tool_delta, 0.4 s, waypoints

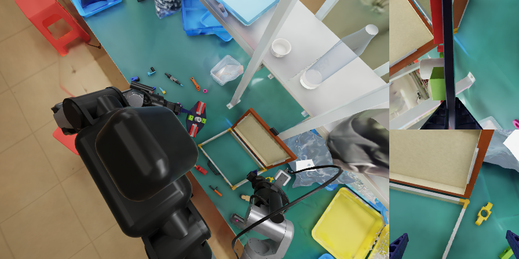R 304 801 -28, 37 81 47, 80 -1 -60, 103. L -26 894 295, 86 50 -14, -43 84 34, 8. Camera 1044, 0 97 23, 100 0 0

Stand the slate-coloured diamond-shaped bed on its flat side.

L510525514500500470492
